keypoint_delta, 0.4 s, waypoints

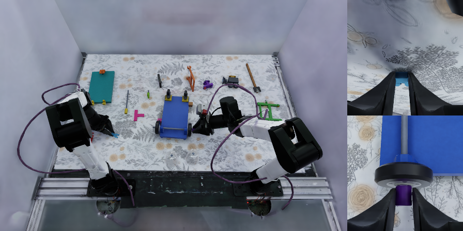R 87 871 437, -91 40 8, 9 2 100, 17. L -311 925 446, 19 98 -8, 37 1 93, 13. Camera 937, -1 86 50, 100 1 0

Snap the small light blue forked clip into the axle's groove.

R500500500501500517498500483 L510467501497499487506499511
